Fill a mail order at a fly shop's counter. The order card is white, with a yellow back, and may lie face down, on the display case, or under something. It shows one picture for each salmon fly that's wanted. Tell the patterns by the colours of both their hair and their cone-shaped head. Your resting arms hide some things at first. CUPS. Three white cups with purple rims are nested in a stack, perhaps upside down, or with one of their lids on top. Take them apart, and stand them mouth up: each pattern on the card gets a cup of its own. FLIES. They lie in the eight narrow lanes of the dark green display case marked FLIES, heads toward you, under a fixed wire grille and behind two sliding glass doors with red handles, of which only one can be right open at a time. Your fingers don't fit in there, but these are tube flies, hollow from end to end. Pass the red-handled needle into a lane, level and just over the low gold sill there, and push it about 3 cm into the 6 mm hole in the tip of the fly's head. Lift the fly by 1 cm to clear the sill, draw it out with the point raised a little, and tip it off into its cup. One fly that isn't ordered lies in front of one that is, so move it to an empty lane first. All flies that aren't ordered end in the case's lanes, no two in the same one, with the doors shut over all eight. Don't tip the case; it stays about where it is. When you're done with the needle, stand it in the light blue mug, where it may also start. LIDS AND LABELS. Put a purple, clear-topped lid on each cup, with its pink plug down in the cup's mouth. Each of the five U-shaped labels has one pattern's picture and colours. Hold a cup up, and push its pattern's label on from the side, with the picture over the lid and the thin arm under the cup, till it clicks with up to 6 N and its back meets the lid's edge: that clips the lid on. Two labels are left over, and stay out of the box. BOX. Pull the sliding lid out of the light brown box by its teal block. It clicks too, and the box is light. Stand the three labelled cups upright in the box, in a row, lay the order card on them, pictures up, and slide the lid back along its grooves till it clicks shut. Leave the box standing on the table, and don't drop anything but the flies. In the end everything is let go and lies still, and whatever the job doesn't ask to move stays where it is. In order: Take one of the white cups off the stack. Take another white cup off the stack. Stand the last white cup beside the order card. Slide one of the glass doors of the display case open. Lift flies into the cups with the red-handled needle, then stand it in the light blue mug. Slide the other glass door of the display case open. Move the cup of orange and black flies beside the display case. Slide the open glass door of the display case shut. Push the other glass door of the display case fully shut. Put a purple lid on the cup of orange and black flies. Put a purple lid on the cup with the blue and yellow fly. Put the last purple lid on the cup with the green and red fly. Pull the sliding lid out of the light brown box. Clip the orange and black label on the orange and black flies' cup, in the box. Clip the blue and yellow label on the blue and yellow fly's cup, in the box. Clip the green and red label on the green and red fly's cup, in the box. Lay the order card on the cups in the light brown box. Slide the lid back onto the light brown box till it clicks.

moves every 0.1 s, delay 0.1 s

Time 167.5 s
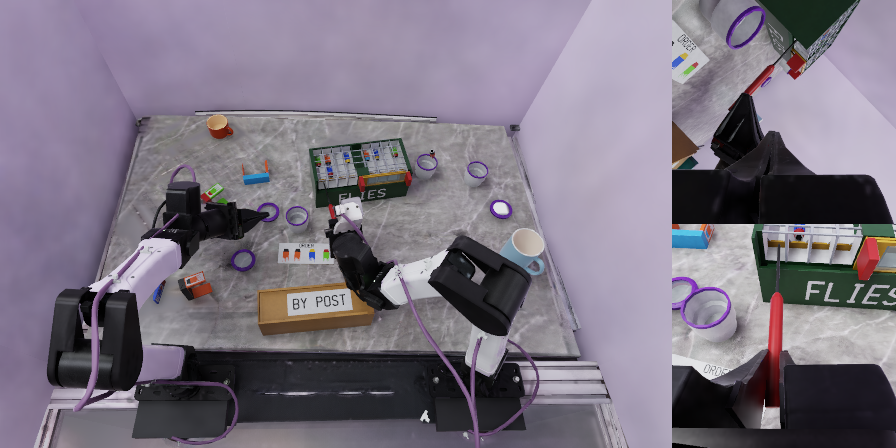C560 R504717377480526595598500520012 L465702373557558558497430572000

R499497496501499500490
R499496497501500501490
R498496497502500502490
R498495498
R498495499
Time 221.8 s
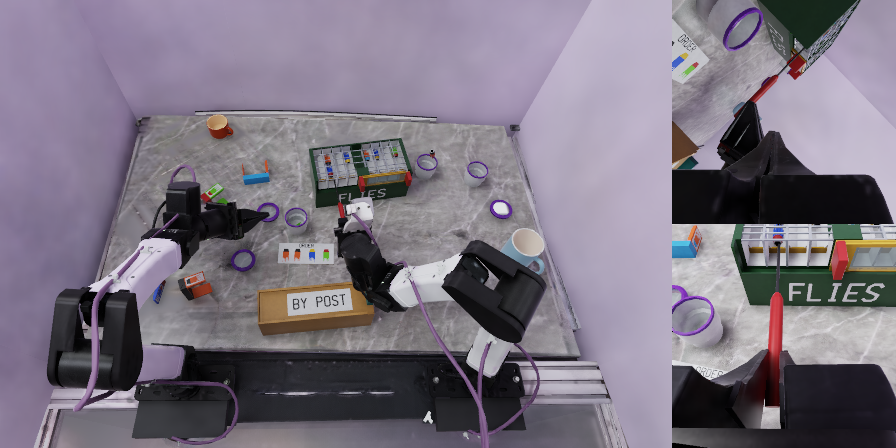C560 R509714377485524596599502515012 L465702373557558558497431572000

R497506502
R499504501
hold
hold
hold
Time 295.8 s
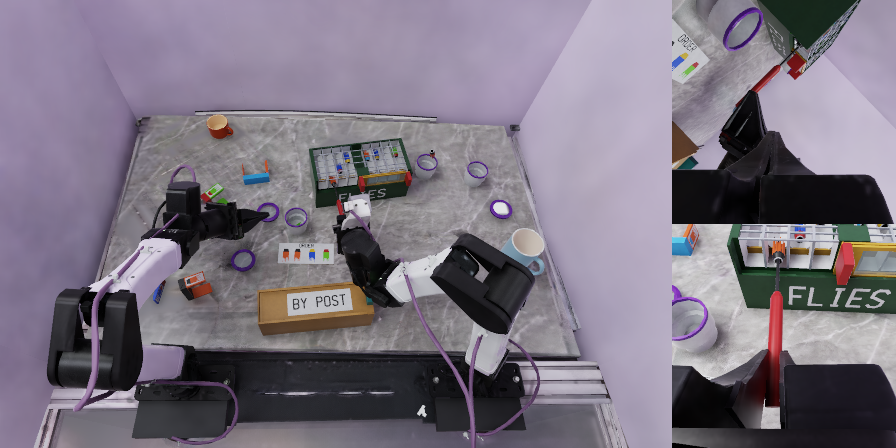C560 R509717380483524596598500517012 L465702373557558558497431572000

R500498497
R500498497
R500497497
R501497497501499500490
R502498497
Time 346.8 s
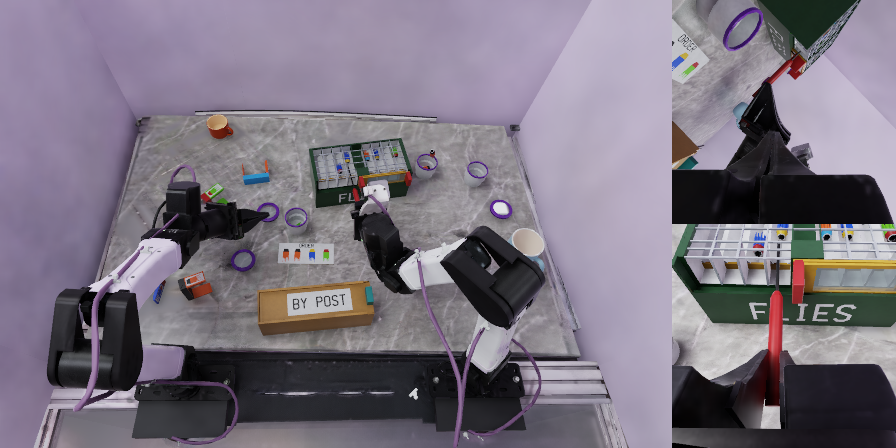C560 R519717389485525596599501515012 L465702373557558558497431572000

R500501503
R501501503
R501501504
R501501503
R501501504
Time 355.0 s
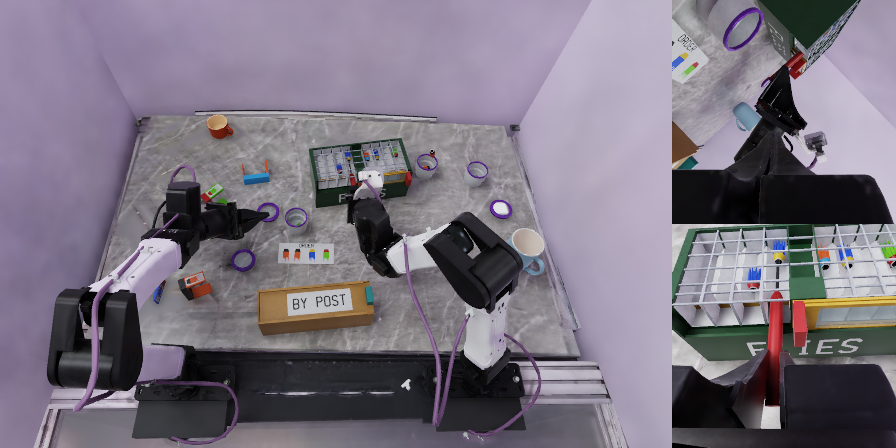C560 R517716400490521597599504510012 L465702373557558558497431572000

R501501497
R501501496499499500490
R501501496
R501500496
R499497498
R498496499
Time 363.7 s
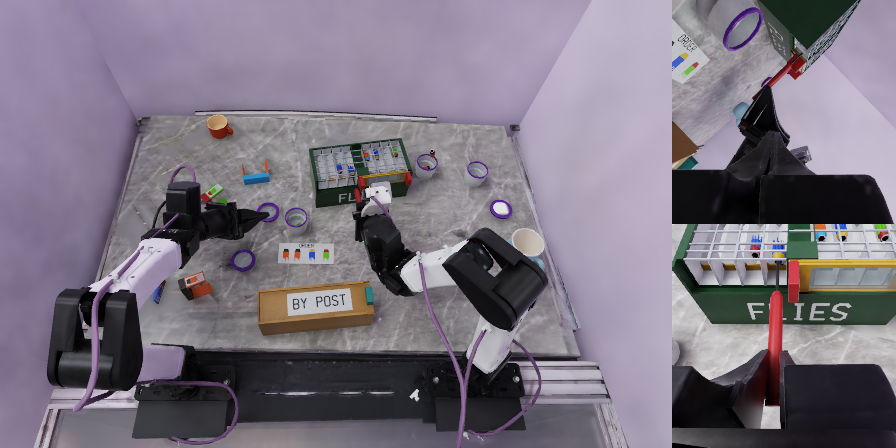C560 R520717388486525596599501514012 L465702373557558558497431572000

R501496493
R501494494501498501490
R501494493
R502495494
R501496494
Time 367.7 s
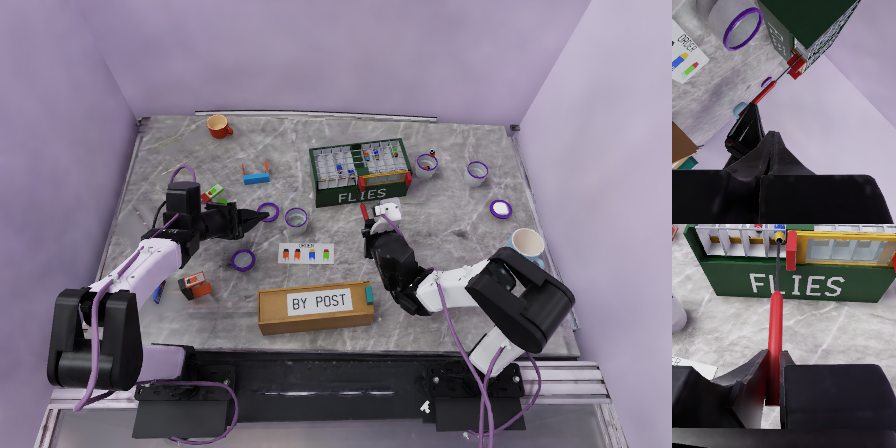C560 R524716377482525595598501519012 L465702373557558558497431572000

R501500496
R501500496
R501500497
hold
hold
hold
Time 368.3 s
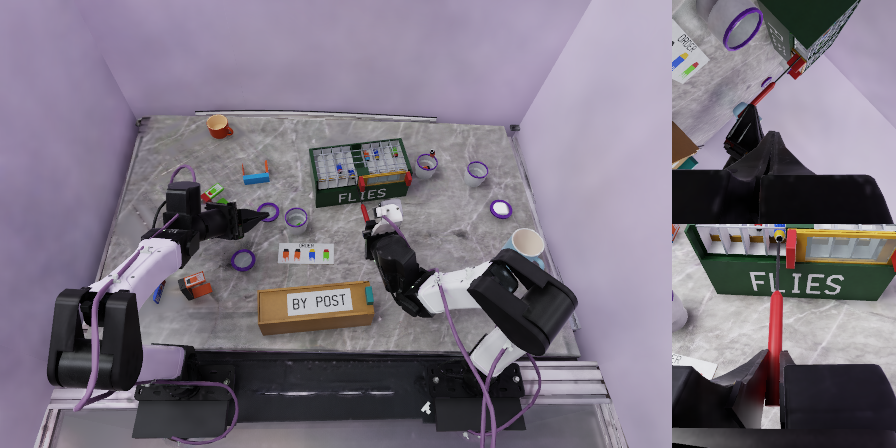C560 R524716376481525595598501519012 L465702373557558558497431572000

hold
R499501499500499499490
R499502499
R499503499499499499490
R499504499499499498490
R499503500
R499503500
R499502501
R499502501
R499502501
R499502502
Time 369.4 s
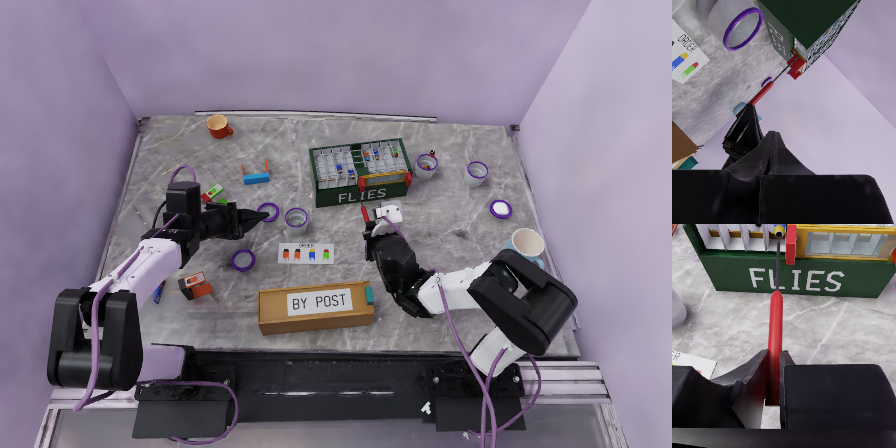C560 R524716376481526595598501519012 L465702373557558558497431572000

R499501502
R500501503
R500501503
R501501504
R501501504
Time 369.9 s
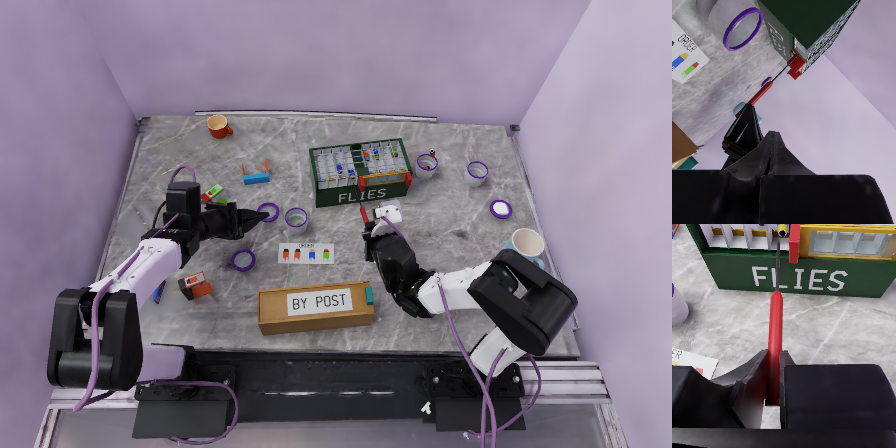C560 R524717376480526595598501520012 L465702373557558558497431572000

R501500504
R500500504
R500500504
R501500505
R501500505500502500490
R501500505
R500498505
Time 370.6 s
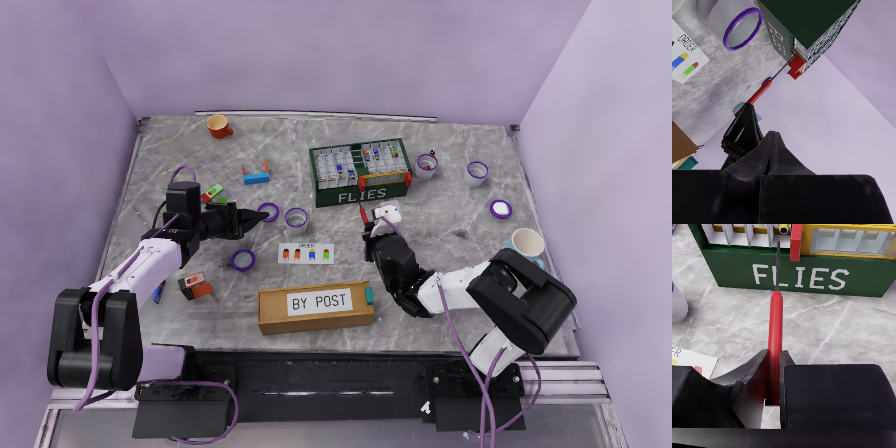C560 R523717376480527594598500521012 L465702373557558558497431572000

R500497505
R501498503
R501499502
hold
hold
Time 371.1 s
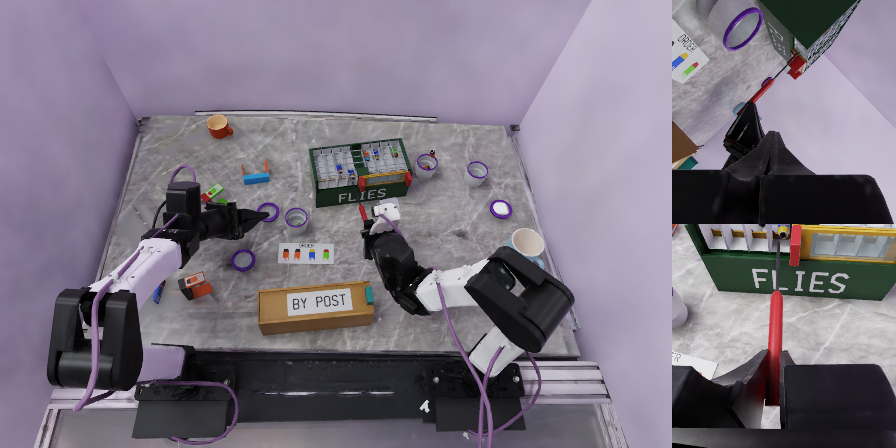C560 R523717377481526594598500520012 L465702373557558558497431572000

R501500501
hold
R501500502
hold
R500499502
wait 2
R500500501
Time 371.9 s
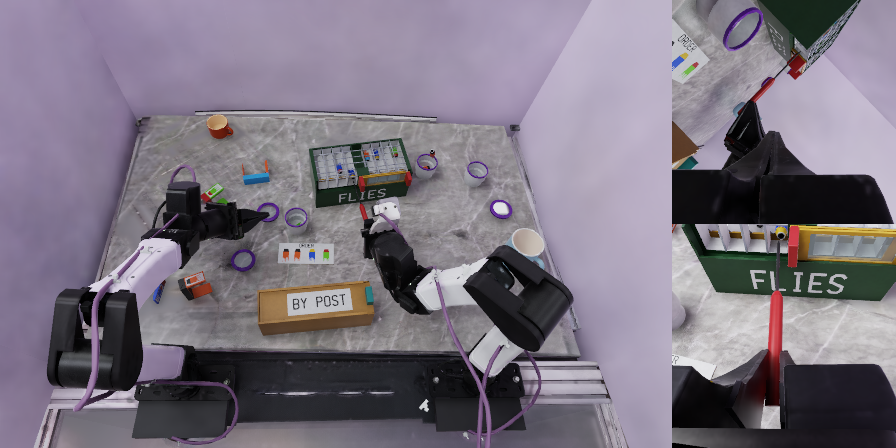C560 R523717377481526595598500519012 L465702373557558558497431572000

R500500502
hold
R499499502
R498499501
R498500501
hold
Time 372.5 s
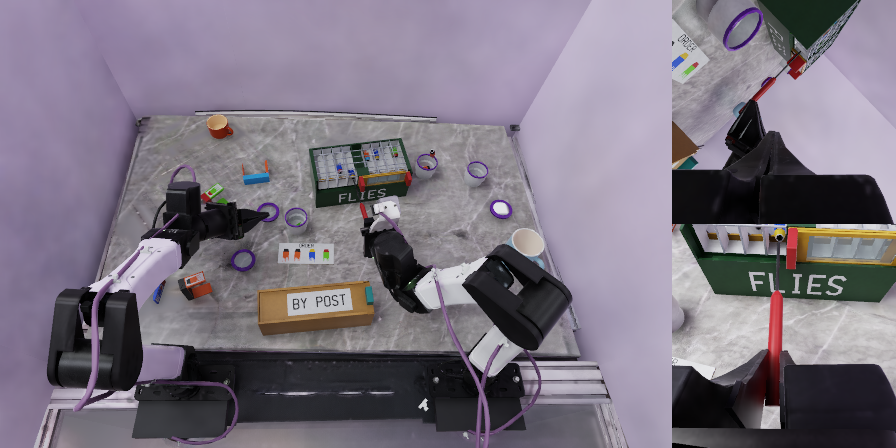C560 R523717378482526595598500519012 L465702373557558558497431572000

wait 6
R499499501
R499498501
R499498501
R499499502
hold
R499499502
R498500501500500500490
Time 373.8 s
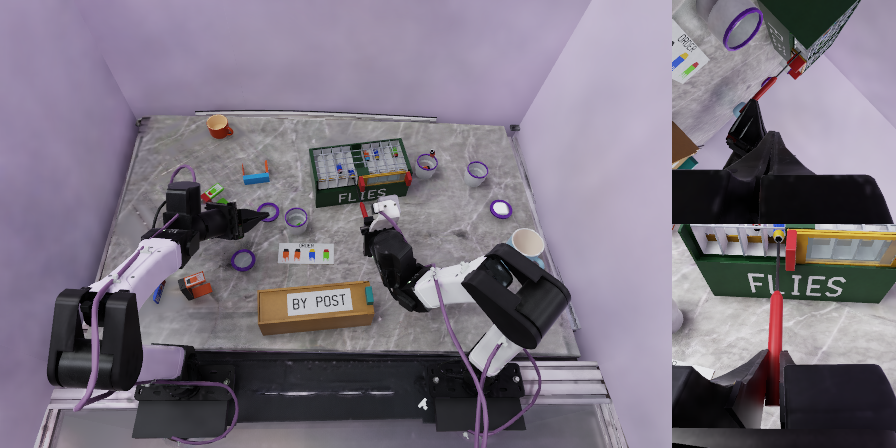C560 R524717379482526595598501518012 L465702373557558558497431572000

R498500501
R498501501
hold
hold
R499501501
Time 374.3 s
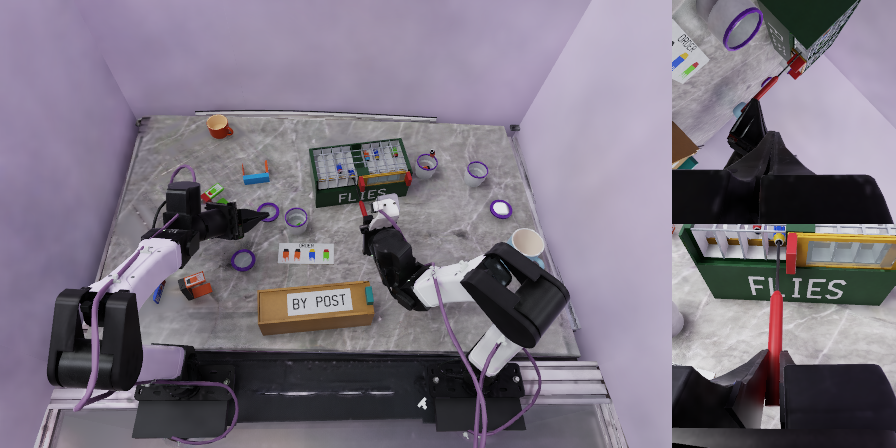C560 R523716379482526595598501518012 L465702373557558558497431572000

hold
hold
R500501501
hold
R500501502
R499500502
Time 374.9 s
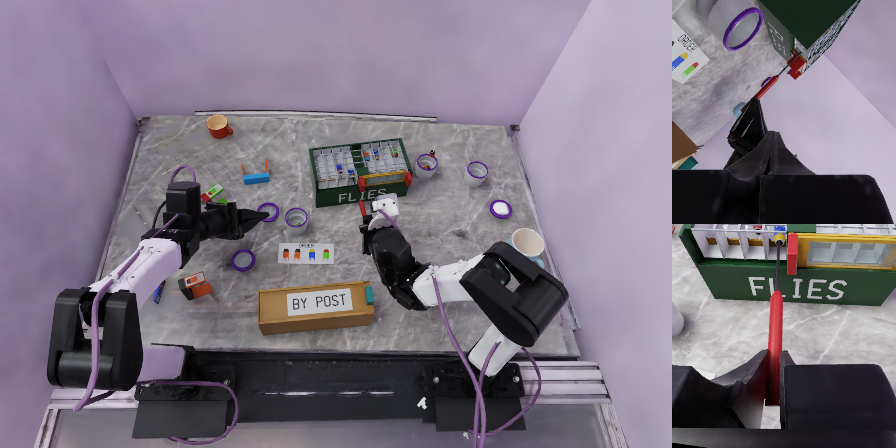C560 R523717380482526595598501518012 L465702373557558558497431572000

R499500502
R499501502
R499501502500500500490
R499501502
R499500502
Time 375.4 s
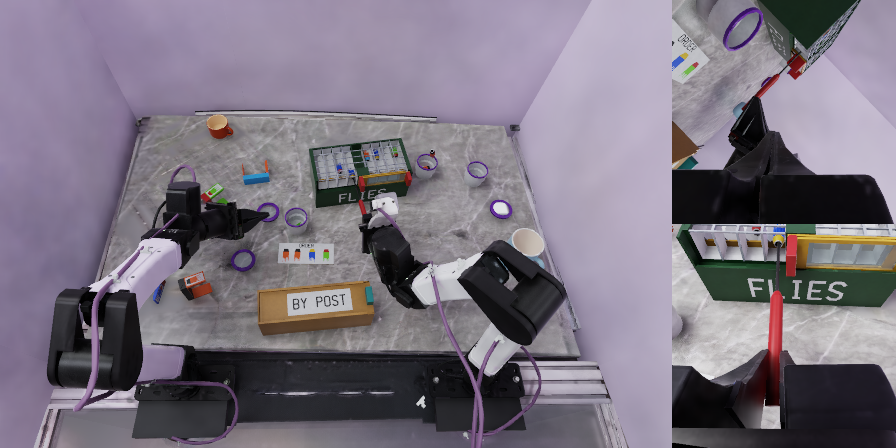C560 R523717381483526595598501518012 L465702373557558558497431572000

R499499502
R499499503
R498499503
R499499502
R499498501
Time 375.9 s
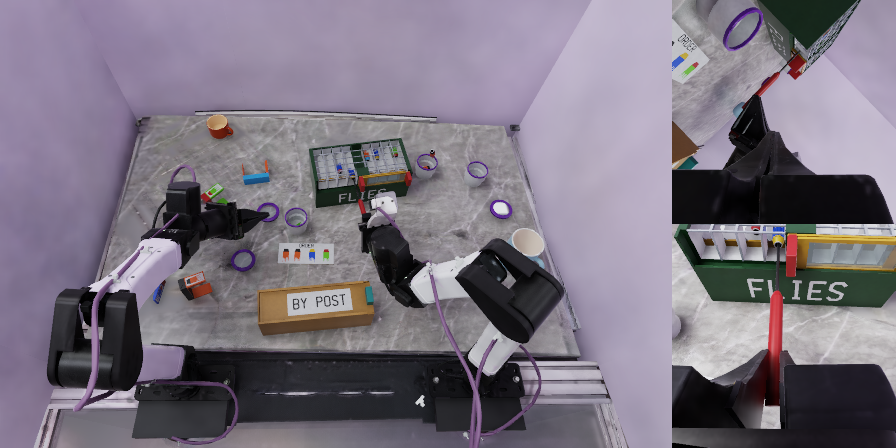C560 R522717381483526595598500518012 L465702373557558558497431572000

R499498501
R499498501
R499498501
R499498501
R499498501
R499498500
R499498500
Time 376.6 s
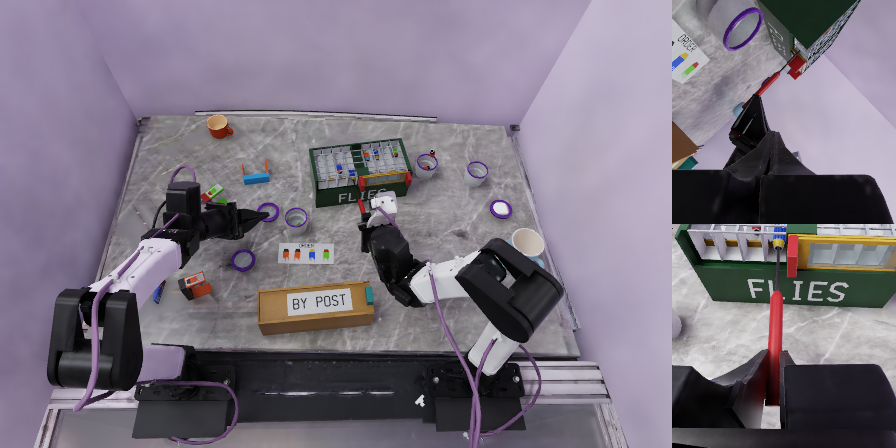C560 R522717381483526595598501518012 L465702373557558558497431572000

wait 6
R500500500
R500499501
hold
R500499502500501500490
hold
R500500502
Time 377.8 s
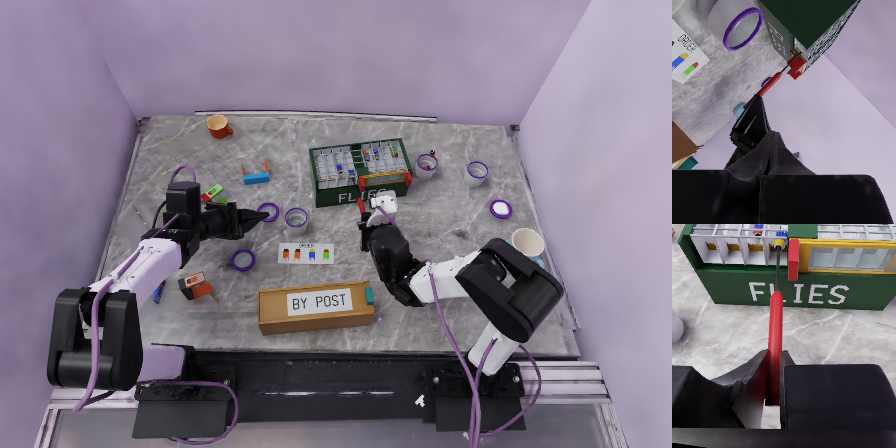C560 R522716382482525595598501518012 L465702373557558558497431572000

R500502502
R501502502
R501503502
R501503502
R502504503
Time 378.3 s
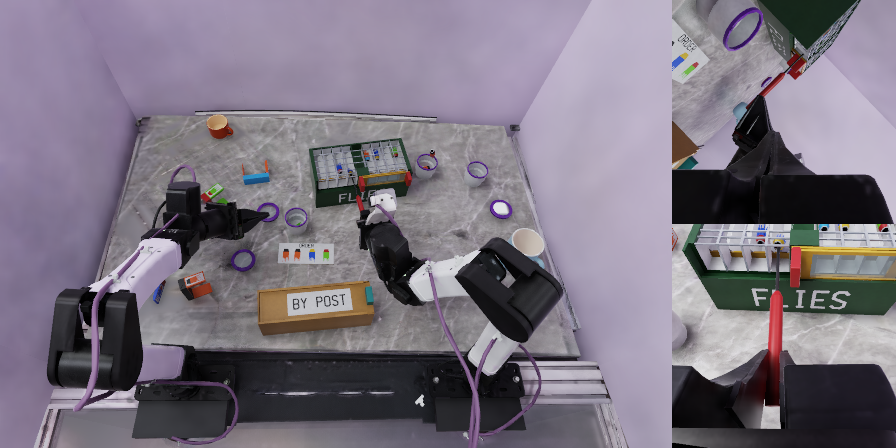C560 R521715383482524595598502518012 L465702373557558558497431572000

R502504503
R502505503
R502506503499502499490
R502506503
R502505504
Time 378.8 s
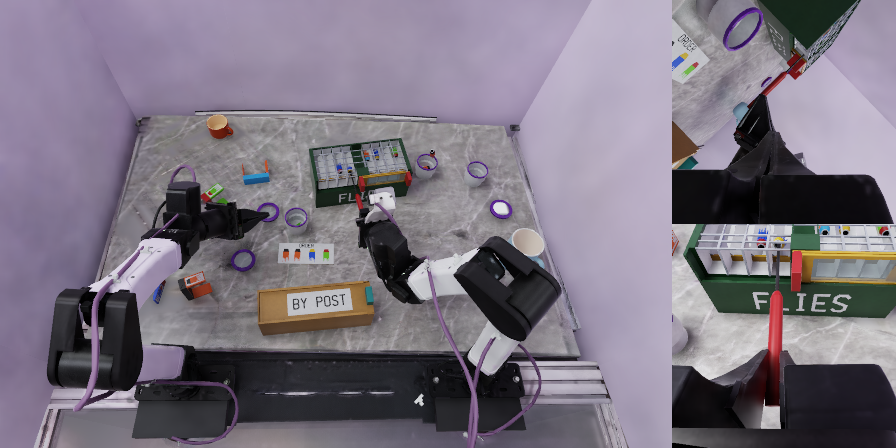C560 R521715383482524595598502518012 L465702373557558558497431572000

R502503504
R502501505
R502502505
R502503505
R502503505
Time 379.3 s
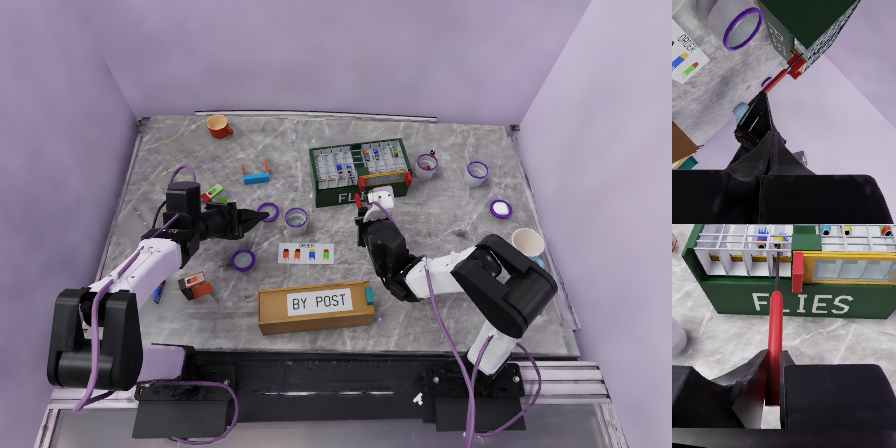C560 R520715385483524595598502517012 L465702373557558558497431572000

R502503505
R502503505
R502503505499502499490
R502504504
R503505503
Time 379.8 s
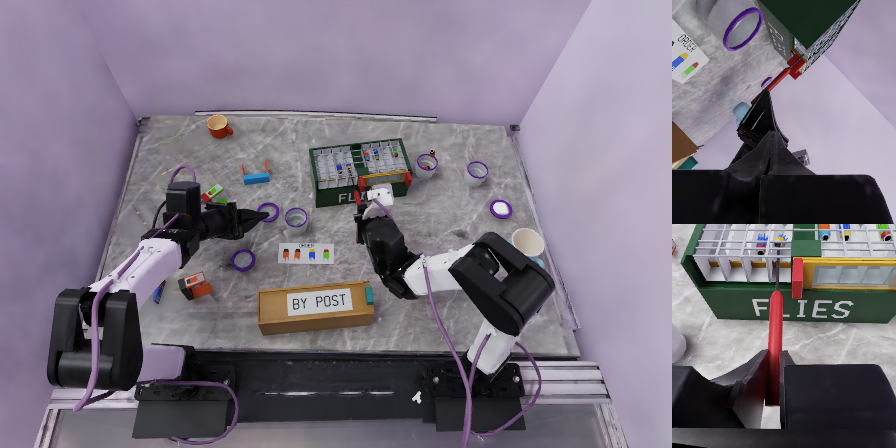C560 R520715386483524596599502517012 L465702373557558558497431572000

R504506503
R504506503
R503505503
R503505502
R503505501
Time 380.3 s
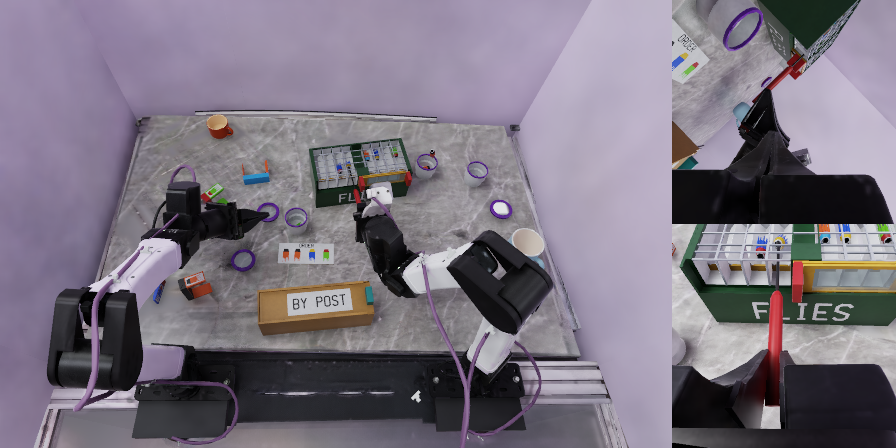C560 R519715387484524596599503516012 L465702373557558558497431572000

R504505500
R504505500
R503505500
R503505500
R502505499
R502502500
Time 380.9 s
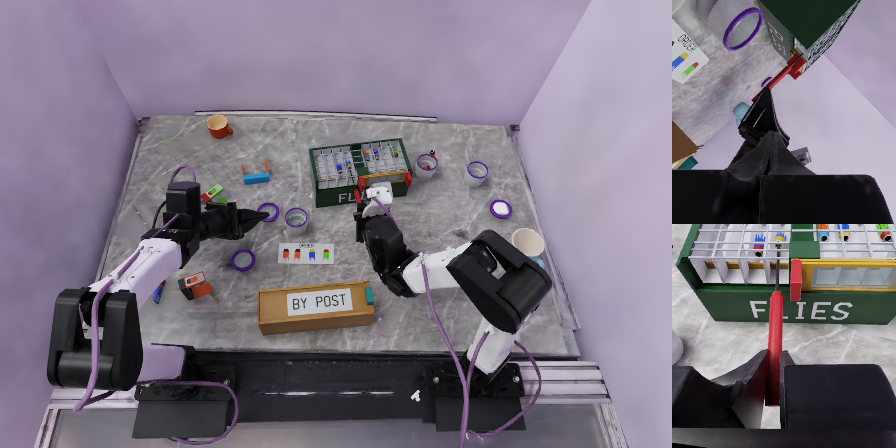C560 R520716387484525596599502516012 L465702373557558558497431572000

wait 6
R500499500
R500500500
R500501499
R500502499
R500502500
hold
R499501501
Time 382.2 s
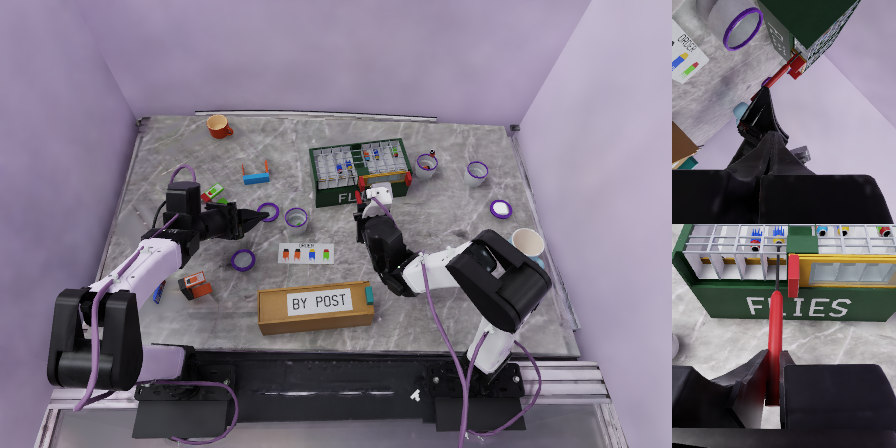C560 R520717387485526595599501515012 L465702373557558558497431572000

hold
R499500502
R499500502
R498500503
R498500503
R498499504
R499500504500501500490
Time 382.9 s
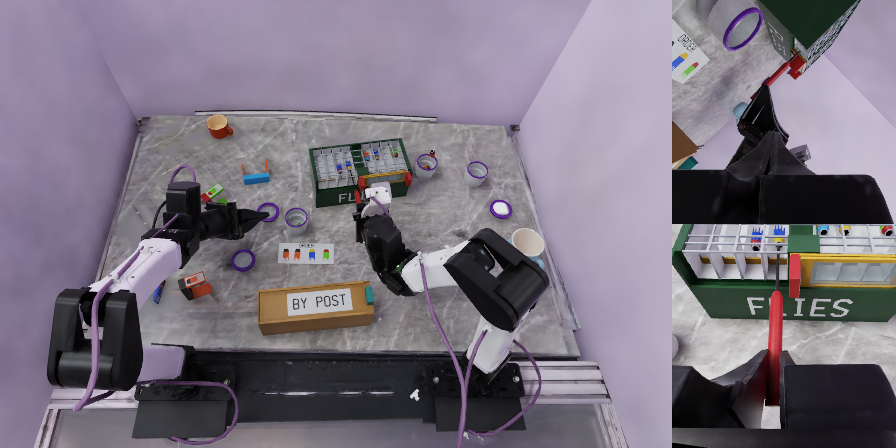C560 R520717388485526595599501515012 L465702373557558558497431572000

R499500504
R498501504
R500503503
R500504503
R501504503
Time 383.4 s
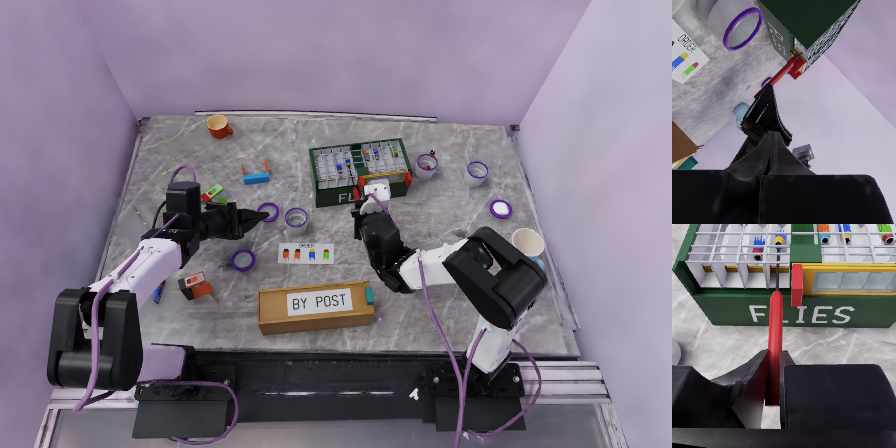C560 R519716390485525596599501515012 L465702373557558558497431572000

R500504503
R499504503
R499504503500501500490
R499504503
R499504503
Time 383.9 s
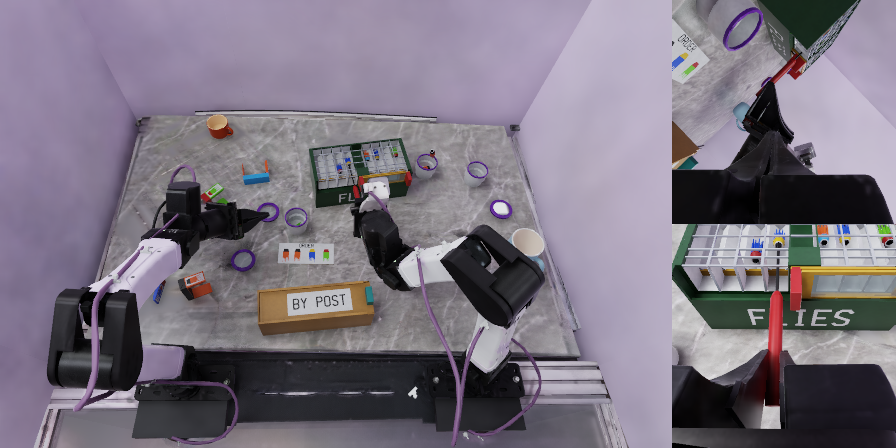C560 R519716391486525596599501514012 L465702373557558558497431572000

R499502504
R498499505
R499499504
R499500503
hold
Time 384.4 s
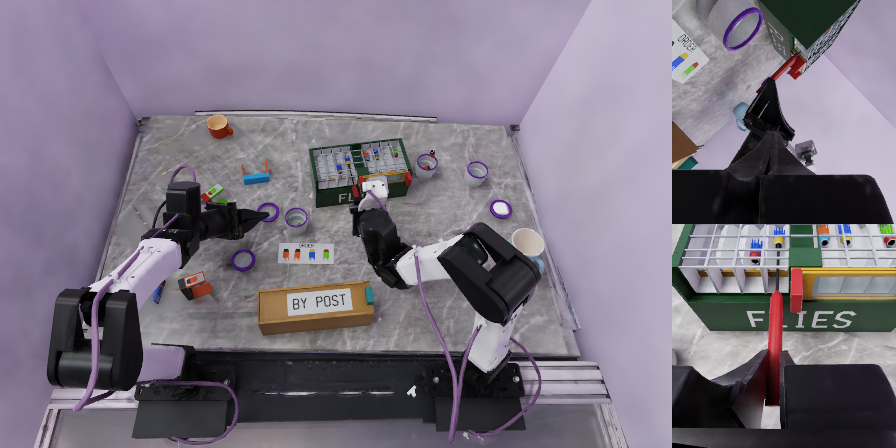C560 R519717392487525596599501514012 L465702373557558558497431572000

hold
hold
R500500502
R499500504
R499499505
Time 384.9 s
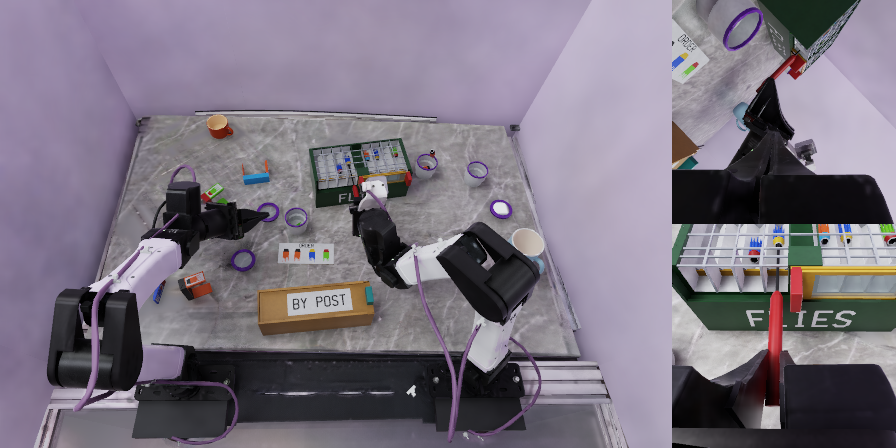C560 R519718392487526596599501513012 L465702373557558558497431572000

R498499505
R497499504
R497499504501500501490
R497499504
R497499505
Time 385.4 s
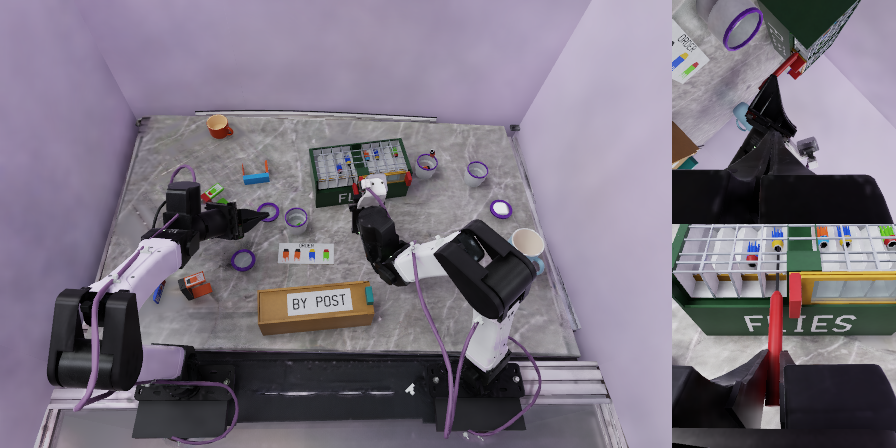C560 R518718394488526596599501513012 L465702373557558558497431572000

R498498505
R498498505
R498498505
R497499504501500501490
R496499504
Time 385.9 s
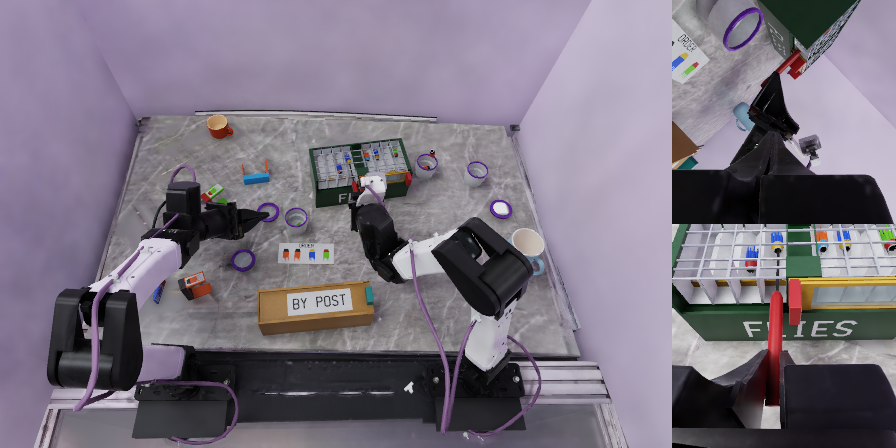C560 R518718396488525596599501512012 L465702373557558558497431572000

R496499504
R497498505
R497498505
R498499505
R498500504501500501490
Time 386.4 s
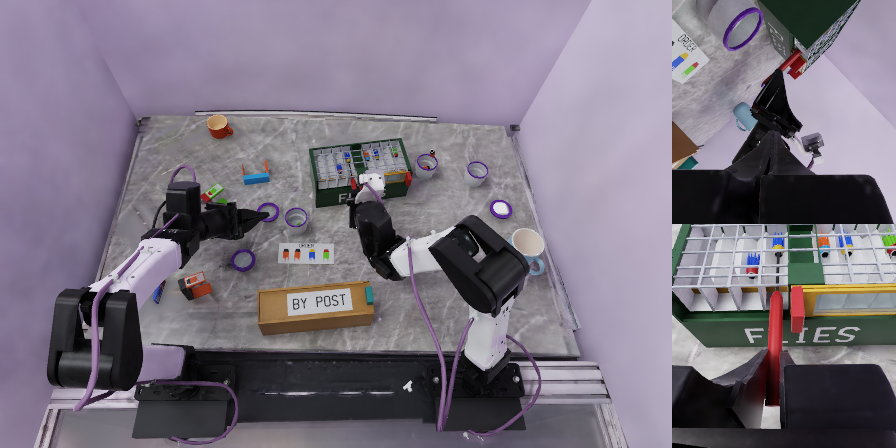C560 R517717398489524596599502511012 L465702373557558558497431572000

R497500503
R497500503
R497498504
R498498504
R498498503
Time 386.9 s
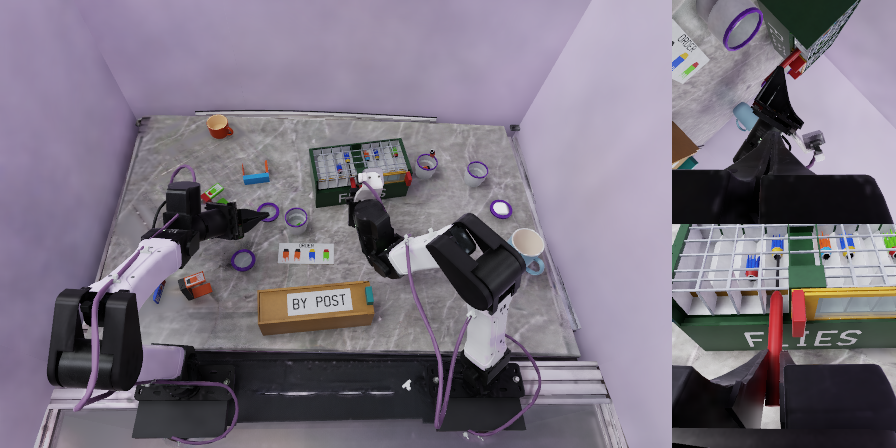C560 R517718399489524596599502511012 L465702373557558558497431572000

R498499503
R497499502
R497499501
R498499500
R498498500
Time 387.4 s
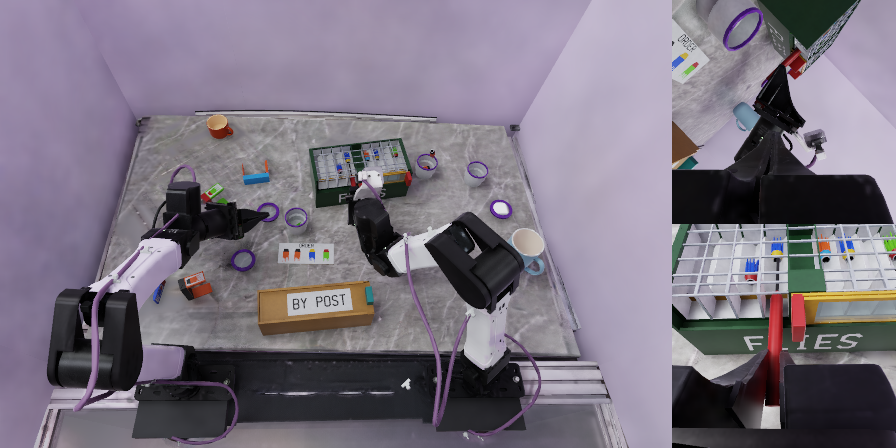C560 R517718400489524596599502510012 L465702373557558558497431572000

R498498500
R498498500
R498498500
R498498500
hold
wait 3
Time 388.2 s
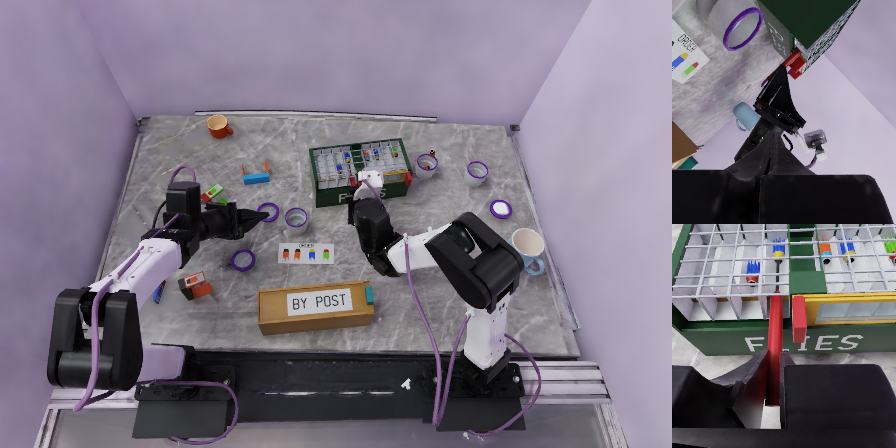C560 R517718400489524597599502511012 L465702373557558558497431572000

hold
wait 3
R500498501501501501490
R499495501502501501490
R499495501
R499496500
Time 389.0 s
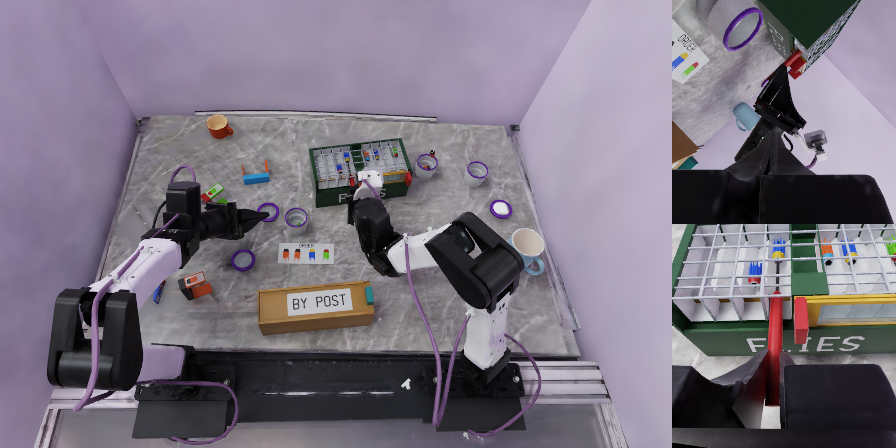C560 R516717400488523597599503511012 L465702373557558558497431572000

R500497500
R500498499
R500498499
R500498498
R501499498
R502499499
R502499499
R502499498
R502500498
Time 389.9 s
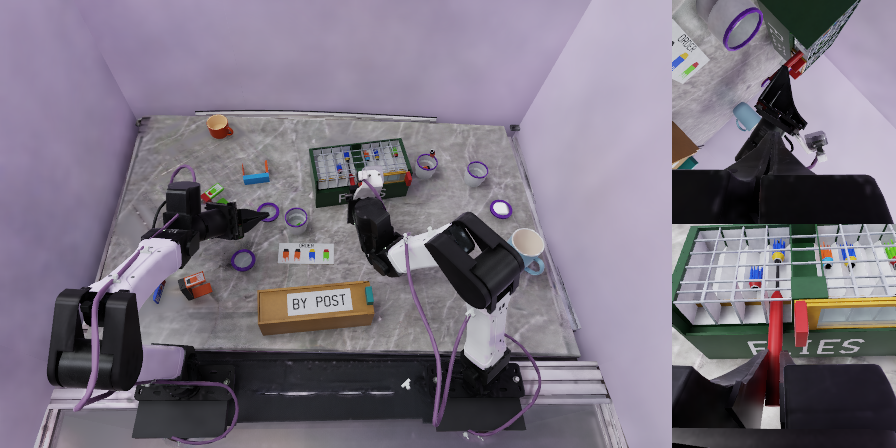C560 R516717400489522597599503511012 L465702373557558558497431572000

R501500497
R500500497500499500490
R499500497
R499500496
R499501496
R499500495
R499501495
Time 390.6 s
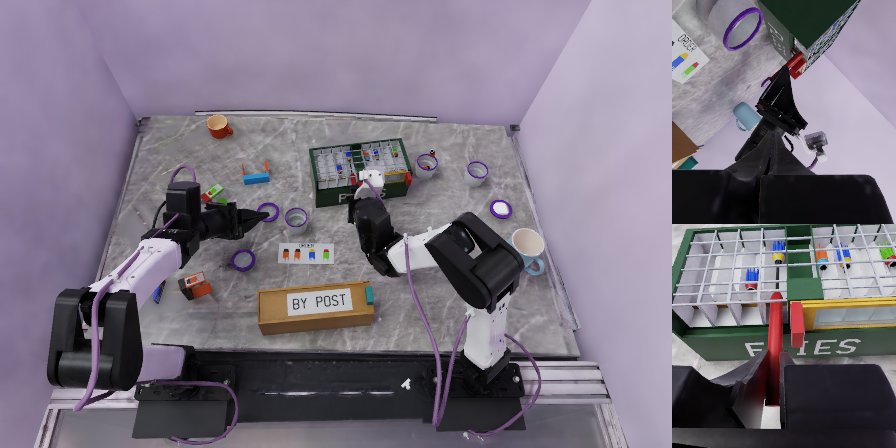C560 R517716400490522597599503510012 L465702373557558558497431572000

R498500495
R498498496
R498497496
R498497497
R499497496
R499497496
R499497496
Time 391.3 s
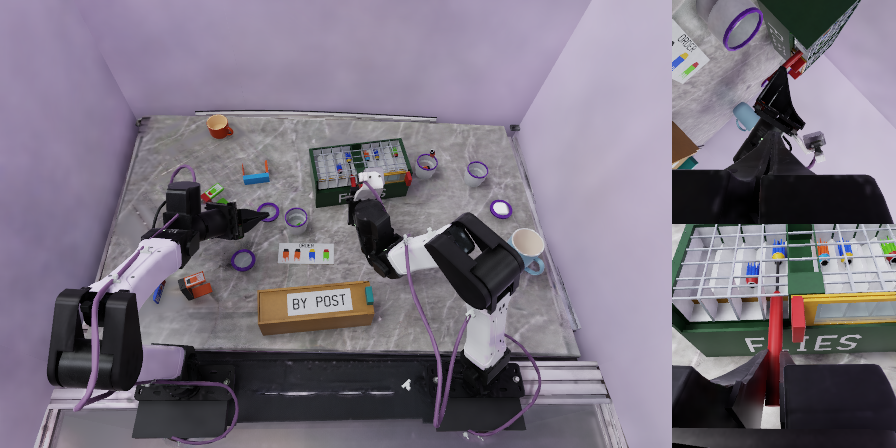C560 R517717400489522597599503510012 L465702373557558558497431572000

R499497496
R499497496
R499498496
R500498497
hold
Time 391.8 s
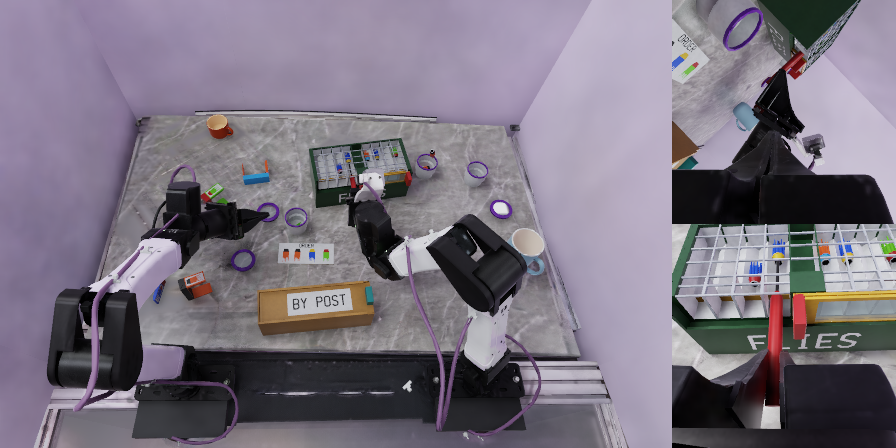C560 R517716398489522597599503511012 L465702373557558558497431572000

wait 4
R500501499
hold
R500501498499499500490
hold
R500500498
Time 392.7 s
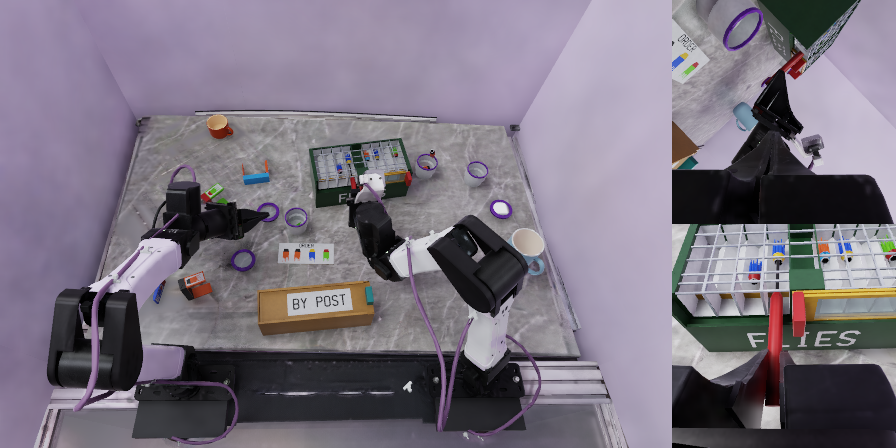C560 R517716398489522597599503511012 L465702373557558558497431572000

R500501498
R500502497
R500502497
R499501497
R499501497
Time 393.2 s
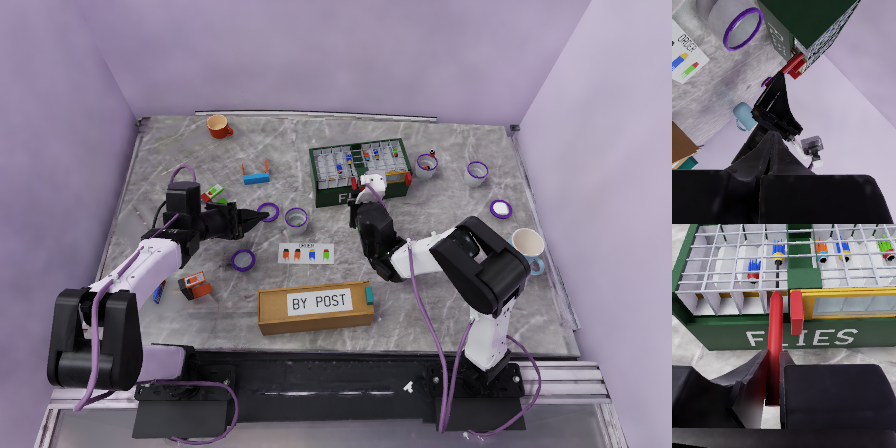C560 R518716397489522597599503511012 L465702373557558558497431572000

R499502496
R500502496
R500502496
R499501497
R499501497
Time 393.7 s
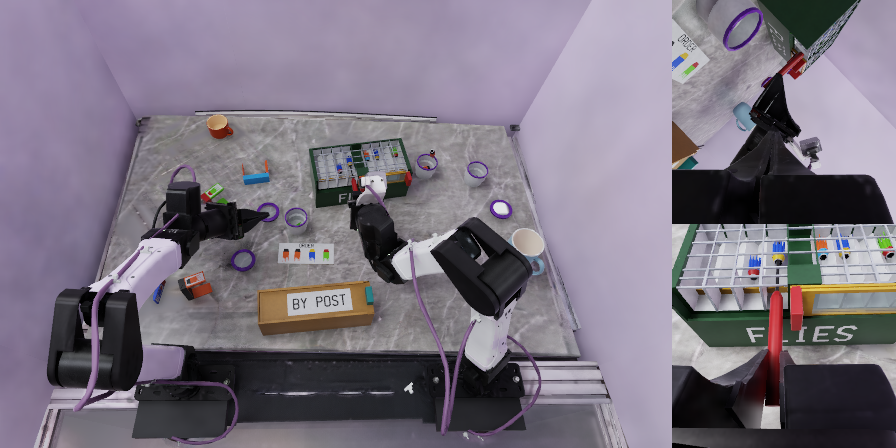C560 R518716396488522597599503512012 L465702373557558558497431572000

R499501497
R500501497499499500490
R500501498
R501500498
R500502497
